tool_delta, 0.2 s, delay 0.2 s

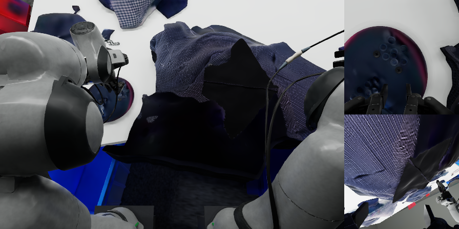R 510 527 433, -74 62 25, -56 -38 -74, 90. L -262 779 471, 0 100 0, 91 0 -40, 34. Camera 877, -1 91 42, 100 1 0

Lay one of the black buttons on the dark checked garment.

R503497502500501497500 L510499564499500501499
